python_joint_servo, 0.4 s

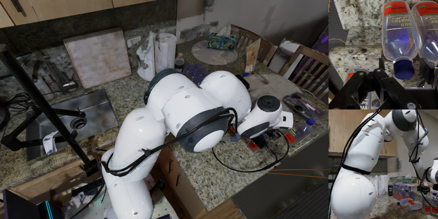R joints -8 20 -2 -121 6 171 -6, 688 -137 170, 49 -9 -87, 16 99 -1, 56. Camera 0 -207 897, 38 52 -76, 80 -60 0
arm.servo_j([-0.147, 0.351, -0.040, -2.109, 0.103, 2.989, -0.098])
arm.gripper.move(0.056)

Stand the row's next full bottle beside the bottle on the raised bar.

arm.servo_j([-0.174, 0.382, -0.008, -2.067, 0.132, 2.978, -0.131])
arm.gripper.move(0.002)
